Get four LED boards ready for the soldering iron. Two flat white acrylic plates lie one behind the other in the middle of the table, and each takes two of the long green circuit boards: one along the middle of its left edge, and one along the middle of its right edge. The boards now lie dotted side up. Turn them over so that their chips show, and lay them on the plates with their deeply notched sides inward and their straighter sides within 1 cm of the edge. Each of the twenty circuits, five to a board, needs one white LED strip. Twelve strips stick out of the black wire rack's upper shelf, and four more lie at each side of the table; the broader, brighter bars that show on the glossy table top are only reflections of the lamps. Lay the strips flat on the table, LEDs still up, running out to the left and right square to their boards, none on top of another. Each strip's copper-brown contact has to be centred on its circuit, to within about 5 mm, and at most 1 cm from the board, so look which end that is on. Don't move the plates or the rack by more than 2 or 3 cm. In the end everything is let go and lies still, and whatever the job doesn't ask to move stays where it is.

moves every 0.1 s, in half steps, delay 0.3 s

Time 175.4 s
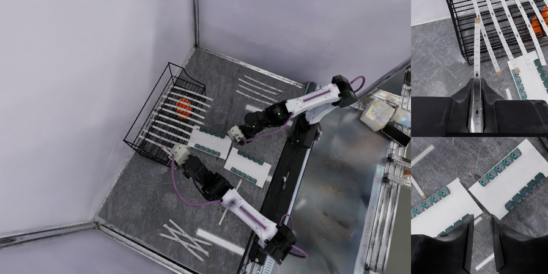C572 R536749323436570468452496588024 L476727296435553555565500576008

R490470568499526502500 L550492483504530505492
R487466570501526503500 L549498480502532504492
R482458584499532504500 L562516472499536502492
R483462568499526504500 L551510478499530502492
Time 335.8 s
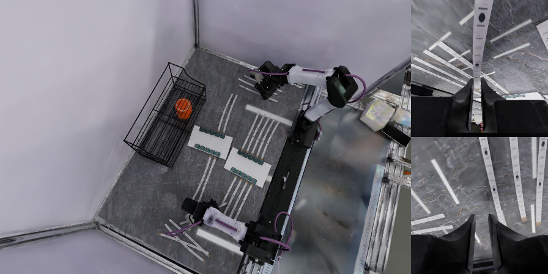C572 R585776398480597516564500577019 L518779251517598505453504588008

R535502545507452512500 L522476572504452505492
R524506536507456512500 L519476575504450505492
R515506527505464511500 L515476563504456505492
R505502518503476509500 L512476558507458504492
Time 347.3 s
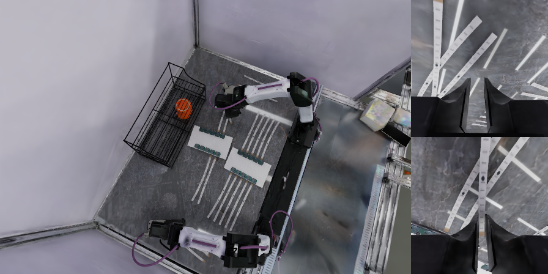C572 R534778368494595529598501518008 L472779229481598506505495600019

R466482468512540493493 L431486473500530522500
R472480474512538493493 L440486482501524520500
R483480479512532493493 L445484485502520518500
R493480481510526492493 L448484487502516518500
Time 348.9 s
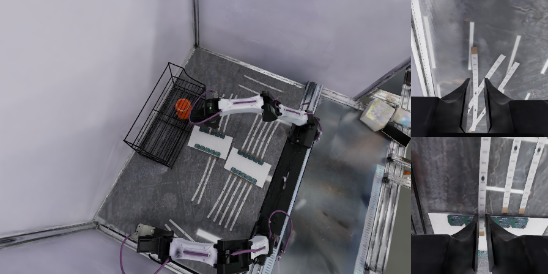C572 R512778355508595531597500474008 L456777219470595511532499595019

R509482497507500497493
R507484500507500497493
R504492505
R504500508
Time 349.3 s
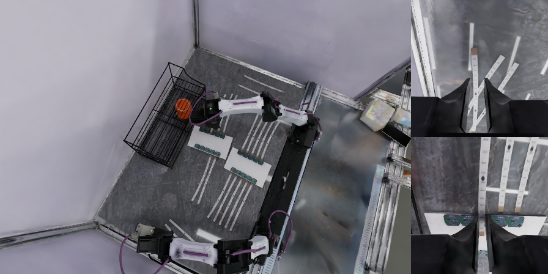C572 R513778354510594532597499474008 L456777219469595511532499595019

R504506505
R502506501
R499504502
R500504500
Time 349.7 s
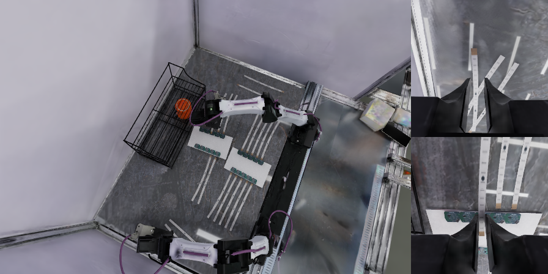C572 R514775354510593534597499474008 L456777219469595511532499595019

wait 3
R503506509 L499516497
R507508522497500501493 L497532493
R512512537496500502493 L497538493
R506498545494500508493 L498536496
R495476547493500517493 L500526500
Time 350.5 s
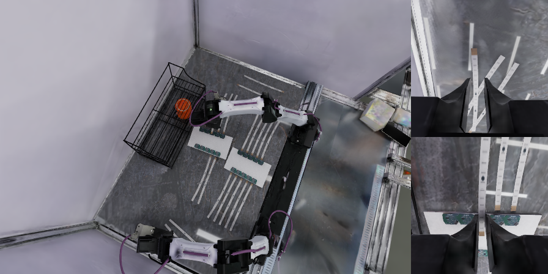C572 R515777354512593534596497474008 L456778219470595511532499595019

R494478549496498517493 L503522502
R488482535496496517493 L509524501
R484482523497496515493 L512526501
R483484515497496512493 L513526502
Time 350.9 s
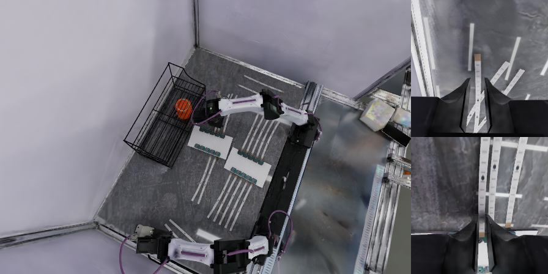C572 R519783359516593533596493473008 L454781218469594511531499595019

R482484509497496512493 L516524501
R483488508497498512493 L516522501
R483490503498498511493 L516522501
R484492499498498511493 L516520501
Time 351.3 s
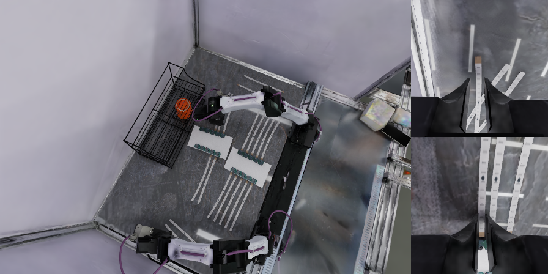C572 R519784362514594532596495473008 L454781218468594511531499595019

R482492498498498511493 L513516502
R482492495498498511493 L506508502
R483492496496498509493
R483492496497498508493
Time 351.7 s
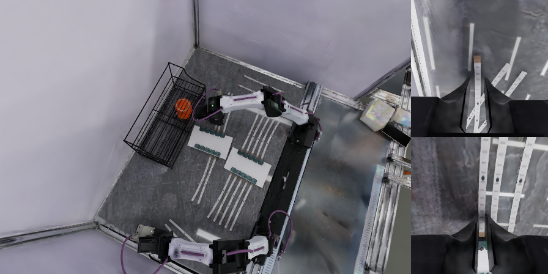C572 R519785362514594532596495473008 L455783218470595511531499595019

R484492499497498508493
R482492498498498511493
R481492499498498511493
R481492499498498511493
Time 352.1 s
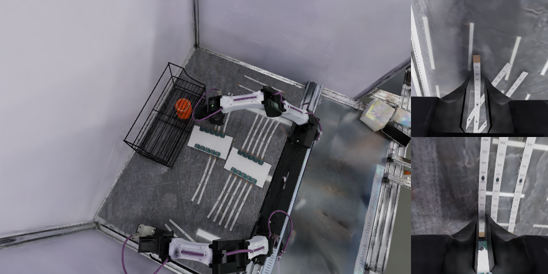C572 R519785362514594532596495473008 L455784218470595511531499595019

R485492497497498508493
R487492498497498508493
R491492496498498506493
R495492497
R498492496
R499492497
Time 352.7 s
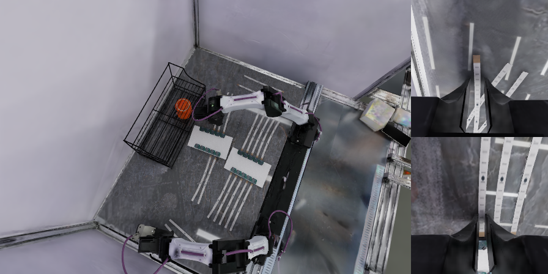C572 R518785362511594532596498474008 L455784218470595511531499595019

R499492497
R499492497
R501492498
R501494498
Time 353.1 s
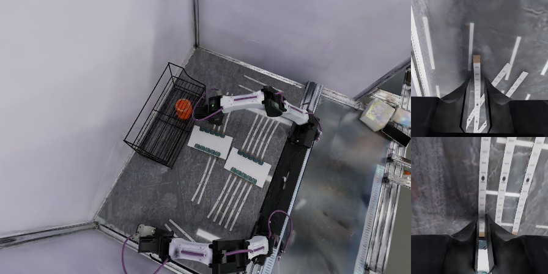C572 R517785362510594532597498474008 L455784218470595511531499595019

R501494498
R503496499
R503498499
R504498501
